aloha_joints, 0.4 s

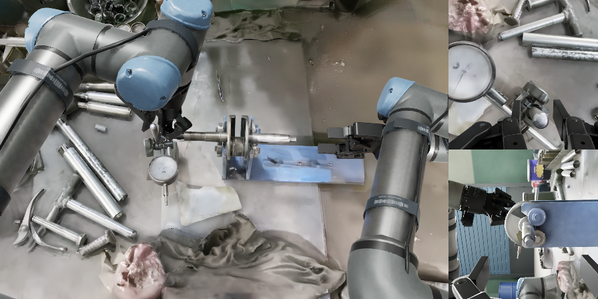R joints -88 -148 -47 -163 160 -89, 646 -110 192, -37 93 -1, 0 -1 -100, 88. L joints -85 -108 -84 -100 100 202, 520 204 212, -38 13 -91, 33 94 0, 35. Camera 288 -41 1048, 29 12 -95, 40 -92 1
[-1.477, -1.892, -1.460, -1.747, 1.739, 3.526, 0.40, -1.539, -2.584, -0.823, -2.848, 2.795, -1.555, 1.00]

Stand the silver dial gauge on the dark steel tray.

[-1.477, -1.893, -1.462, -1.745, 1.738, 3.527, 0.00, -1.539, -2.584, -0.823, -2.848, 2.795, -1.555, 1.00]
